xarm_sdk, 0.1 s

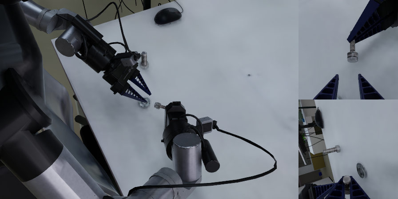R 411 -32 85, 35 83 -44, -21 -39 -90, 9. L 370 37 90, 51 -69 -50, -80 -60 2, 31. Camera 53 -634 1038, 27 55 -79, 90 -44 0
right.set_servo_cartesian([411.2, -32.0, 84.9, -116.4, 2.3, -23.9])
right.set_gripper_position(71)
left.set_servo_cartesian([370.2, 37.3, 89.7, 178.2, -59.7, -51.4])
left.set_gripper_position(254)

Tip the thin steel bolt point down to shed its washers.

right.set_servo_cartesian([406.8, -43.1, 86.9, -115.8, 7.7, -26.4])
right.set_gripper_position(0)
left.set_servo_cartesian([368.2, 24.6, 90.3, 179.1, -60.5, -54.7])
left.set_gripper_position(248)
